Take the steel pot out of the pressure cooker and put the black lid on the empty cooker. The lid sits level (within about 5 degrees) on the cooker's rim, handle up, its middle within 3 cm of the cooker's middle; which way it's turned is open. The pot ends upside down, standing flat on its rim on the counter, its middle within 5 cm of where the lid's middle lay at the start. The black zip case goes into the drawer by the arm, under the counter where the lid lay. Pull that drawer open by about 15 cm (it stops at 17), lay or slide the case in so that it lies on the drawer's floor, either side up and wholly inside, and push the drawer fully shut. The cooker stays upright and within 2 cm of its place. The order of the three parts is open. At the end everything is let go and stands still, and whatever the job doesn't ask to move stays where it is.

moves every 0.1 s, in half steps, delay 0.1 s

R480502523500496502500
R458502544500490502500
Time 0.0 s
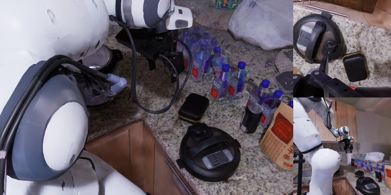C546 R508641407511599496431510572088e455559299

R443502564499486504500
R432502578501484504500
R429502586501486506500
R429502586503488507500
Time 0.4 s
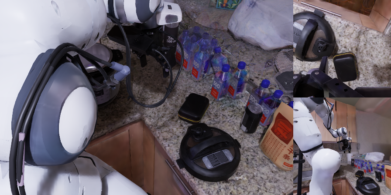C546 R501642414512599497425511566088e457558302

R429502588503488509500
R429502588503488509500
R429502586501488508500
R429502586501488508500
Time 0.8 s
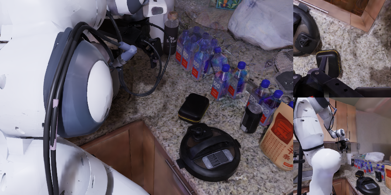C546 R491642424510599498420509559088e460557309

R429502588501488508500
R431502586501488508500
R433500586501488506500
R433500588501486506500
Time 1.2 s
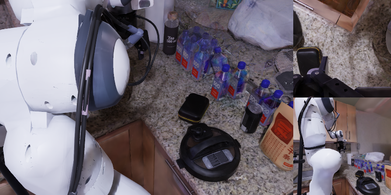C546 R481643435507600499415506553088e464556318

R437500587499486504500
R437502587500486502500
R437502587500488502500
R437502585499488504500
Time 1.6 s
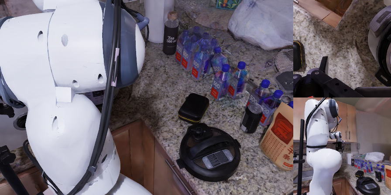C546 R470643446504600500411504545088e469557327

R437502585499488504500
R439500585497486504500
R442500580498488502500
R458498560498492502500
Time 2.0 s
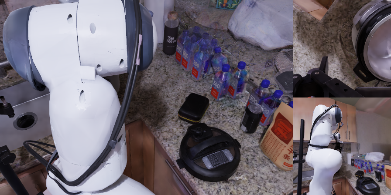C546 R461644457502600501407502538088e473560338

R465498551496494501500
R473496544496494501500
R473496540
R476496535498496500500
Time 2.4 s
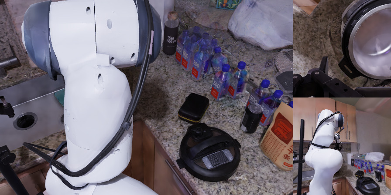C546 R455645465500600501406500533088e476563346

R479496529
R484496524
R487496520498500498500
R489496518498498498500
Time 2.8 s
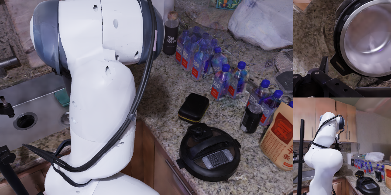C546 R451645469499600501405499531088e477565351

R489496516
R491496515
R494496511
R499494508
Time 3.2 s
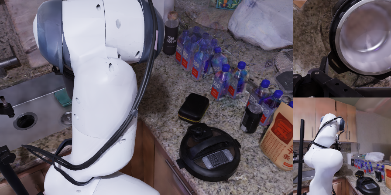C546 R449645471499600501404499529088e477566353

R501494504
R504494503
R504496501
R502496500
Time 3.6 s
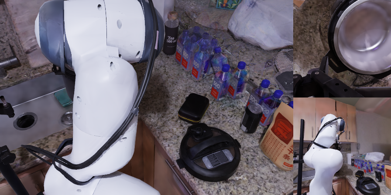C546 R449645472499600501404499529088e477567354

hold
hold
hold
hold
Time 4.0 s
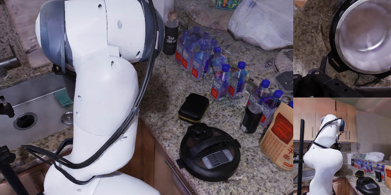C546 R449644472500600500405500530088e477567355

hold
hold
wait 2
R511528498500498502480
R519556497500498502480
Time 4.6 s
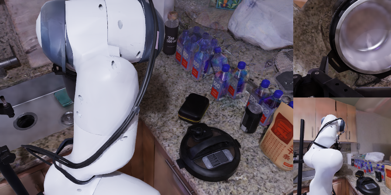C546 R449645472500600500405500530086e477568355

R525578498500498500484
R531596499502498500473
R535602500502498500481
R535598500504498501483
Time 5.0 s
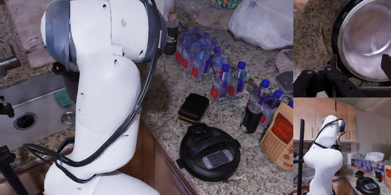C546 R451654471500600498405501531061e479569357

R533588499504498501480
R531576499504498501487
R527564498504498499490
R523548498506496499500
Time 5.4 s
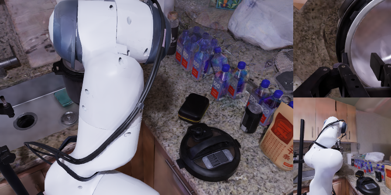C546 R455668472500600497405501531036e481571359

R517538497506496499500
R513532496
R512528498
R512522498
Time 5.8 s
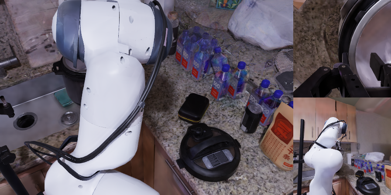C546 R455673471500600498405501530036e482571360

R512522500
R510522500
R510524500
R510526500
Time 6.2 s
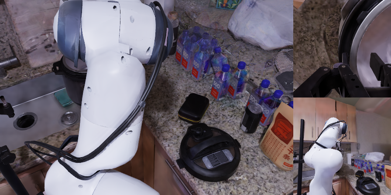C546 R456676471500600498405501530036e482572361

R510522500
R510516500
R510510500
R510506500504500501464
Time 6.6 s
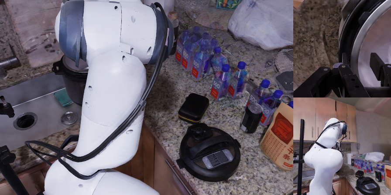C546 R456678471500600498405500530036e482573362

R509504497502500500464
R507500495502500500468
R501500494502498500478
R499502494500498500487
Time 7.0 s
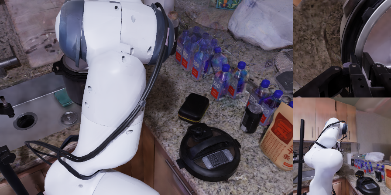C546 R457679472500600500405500530011e482572362

R499502492500498500492
R499502492498498500492
R499502492498500500492
R499502492
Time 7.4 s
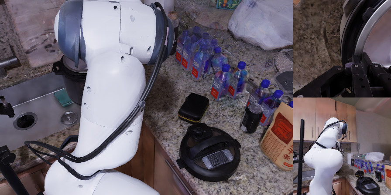C546 R457679472500600501405500530008e482572361

R499502492
R499502492
R499502494
R499502494
R497502493
R497502493
R497502493
R497502493
R497502493
R497502495
R497502495
R497502495
R497502495
R497502495
R498502498
R498502498
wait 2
R496478497
R496456497
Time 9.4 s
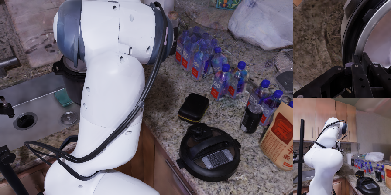C546 R457679471500600500405500530008e482572361

R498420500
R499384506
R505350509
R508326511504496499492
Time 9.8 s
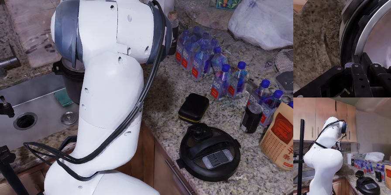C546 R456674470499600497405500532008e481571359

R512354514507494497492
R514354514509494497492
R515354517508496499492
R517342519506496499492
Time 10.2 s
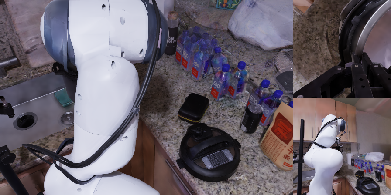C546 R455657469499600497405500531008e479568355

R519330521506498499492
R519362521508498499492
R520370528510494500492
R523376530512492502493
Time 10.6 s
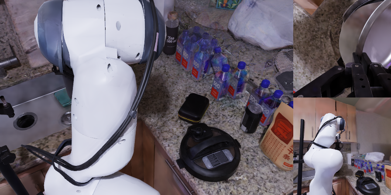C546 R456640467500600495405502530008e478566353

R546400526510478502493
R567418523512466504493
R590440519512456504493
R603452515513452504493
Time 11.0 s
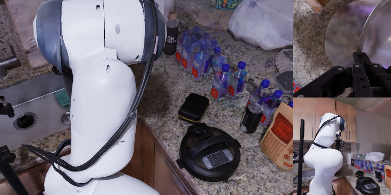C546 R459632466501600494402502521007e478566352

R610460510514450502494
R609464504514448500494
R611470500514446498494
R609472500514446498494
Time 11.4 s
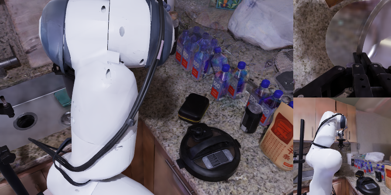C546 R474630464498600493400498492007e481564349

R607480503516446499494
R602484507516446499494
R586506510518448499494
R571528512519450497494
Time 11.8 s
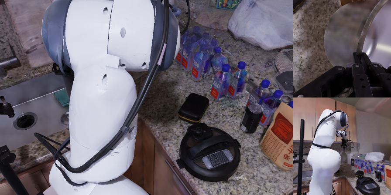C546 R487633460498600492407495465007e483563346

R550522516519464497494
R536532516517468497494
R530536517517470497494
R527546519517468495494
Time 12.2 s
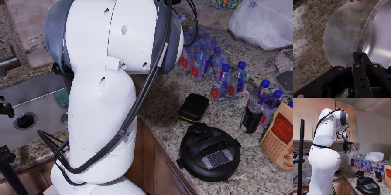C546 R492644458498600492416494447007e484563344

R527526523517476495494
R529528523517476495494
R532532526519474495494
R534544528519470495494
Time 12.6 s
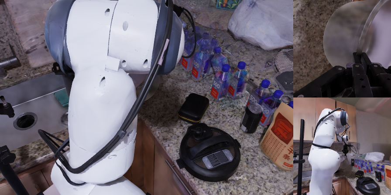C546 R492655456497600492424493436007e484563344

R532530530517476495494
R531536531517474495494
R532542540517472495494
R535548544517470493494
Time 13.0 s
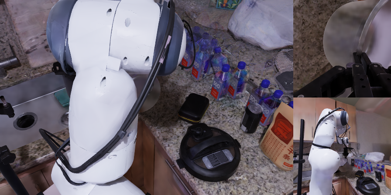C546 R493666454497600492432492427007e485563345

R545546560517478493494
R552538575515484492494
R558526589517490493494
R559516599517492493494
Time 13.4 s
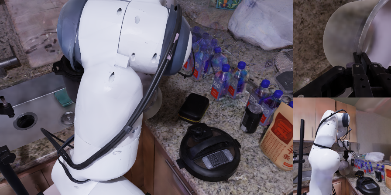C546 R495676453497600493438492422007e487565347

R559504607517494495494
R557496611515496494494
R557498611515496494494
R557500611513496494493
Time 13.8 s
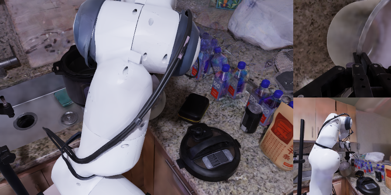C546 R501682460497600494439493421007e493569353

R557504609513496494493
R559506607513496494493
R560510605513496494493
R560512603513496492493
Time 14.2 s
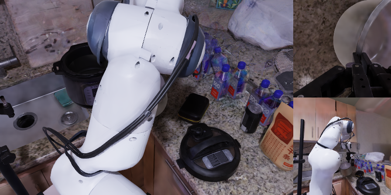C546 R505685467497600494440493420007e496574359

R560516601513498492493
R560518601511498492493
R559518597511498494493
R559518595511498492493
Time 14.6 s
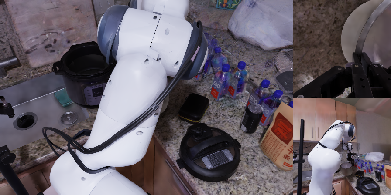C546 R509690473497600494440494420008e499580365

R553510584513498492493
R552506577513496492493
R549504573513496492493
R549502571511496492493
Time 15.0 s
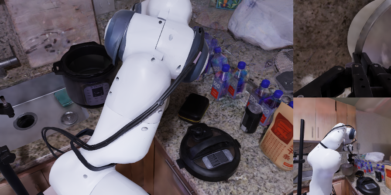C546 R511694478496600494440493420008e501585369

R546498564511498492493
R547498562511498492493
R545498560511498492493
R547500558511496492493
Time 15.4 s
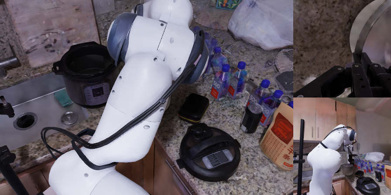C546 R512696480496600494440493420008e502588371

R545504558511496492493
R546508556511498492493
R542508552511498492493
R541508549510498491493
